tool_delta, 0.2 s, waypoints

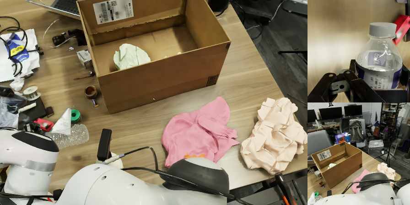R -360 889 347, 1 92 40, -27 -38 88, 60. Camera 997, 0 87 49, 100 0 0

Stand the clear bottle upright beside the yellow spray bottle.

R487496496502498500460
